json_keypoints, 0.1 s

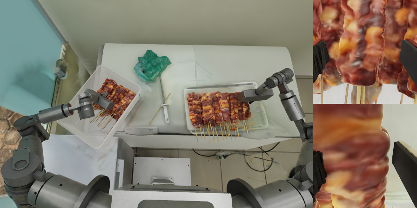R 504 -513 118, 0 0 -100, 11 -99 0, 50. L 498 368 106, 26 -15 -95, -51 -86 0, 63. Camera 72 42 1310, 32 1 -95, 2 -100 0
{"right": {"points": [503.9, -513.7, 238.4, 500.0, -478.4, 118.6, 507.4, -547.9, 118.3]}, "left": {"points": [466.9, 386.5, 220.5, 477.0, 332.2, 106.0, 519.7, 403.7, 106.2]}}

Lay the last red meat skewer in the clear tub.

{"right": {"points": [504.5, -497.3, 271.1, 501.0, -465.1, 151.2, 507.7, -528.4, 150.9]}, "left": {"points": [471.7, 379.0, 267.9, 481.0, 325.3, 153.2, 523.4, 396.2, 153.2]}}
